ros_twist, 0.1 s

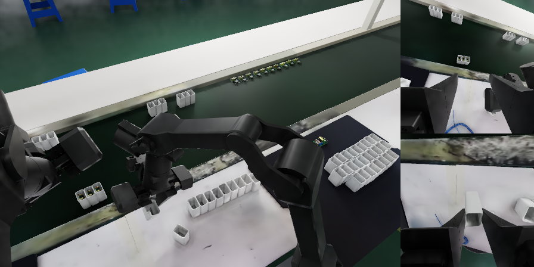R 319 37 108, -3 26 -97, 7 -96 -26, 21. L 346 185 304, 61 -8 -79, 14 -97 21, 48. Camera -14 82 689, 61 -33 -72, -48 -88 0

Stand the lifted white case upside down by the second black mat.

right_twist: {linear: {x: -0.012, y: 0.029, z: 0.019}, angular: {x: 0.30, y: -0.51, z: 0.32}}
right_gripper: {position: 0.017}
left_twist: {linear: {x: -0.015, y: -0.016, z: -0.040}, angular: {x: -0.25, y: 0.33, z: 0.23}}
left_gripper: {position: 0.048}
